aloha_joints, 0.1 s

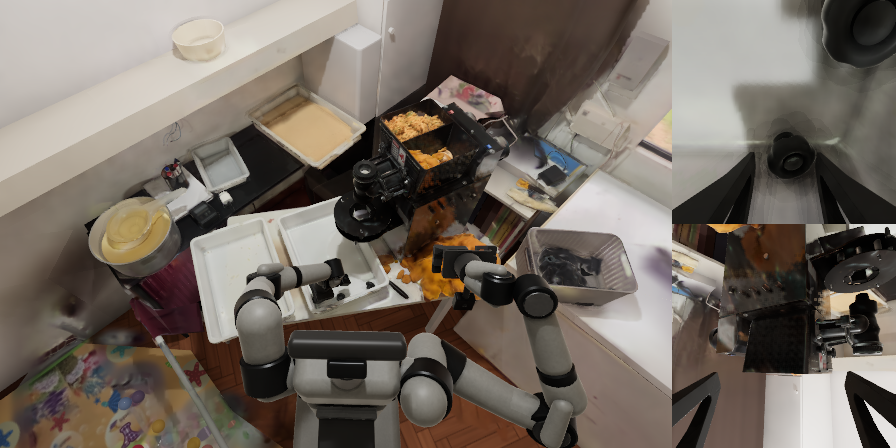R joints 49 77 126 -137 16 -68 -81, 279 -258 561, 77 -3 -63, 2 100 -2, 89. L joints -40 11 -81 -63 22 67 -21, 362 115 38, -8 23 -97, -92 -38 -2, 43. Camera -146 0 1324, 54 4 -84, 3 -100 -2
[-0.694, 0.186, -1.416, -1.098, 0.381, 1.175, -0.360, 0.48, 0.851, 1.346, 2.197, -2.388, 0.274, -1.188, -1.410, 0.99]

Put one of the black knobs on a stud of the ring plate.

[-0.672, 0.173, -1.416, -1.061, 0.367, 1.160, -0.369, 0.48, 0.851, 1.346, 2.197, -2.388, 0.274, -1.188, -1.410, 0.99]
